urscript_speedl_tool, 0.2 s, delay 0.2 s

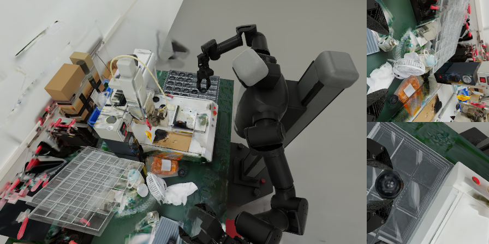R 158 1072 1028, 9 96 -26, -93 -1 -36, 52. L 11 835 113, -62 58 52, 65 1 76, 92. Camera 1201, 0 83 56, 100 0 0

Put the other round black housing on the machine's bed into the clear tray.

speedl(in_tool([-0.012, 0.000, 0.040, 0.00, 0.00, 0.00]), a=5) # right
rq_move(137) # right
speedl(in_tool([0.000, 0.000, 0.000, 0.00, 0.00, 0.00]), a=5) # left
rq_move(0) # left
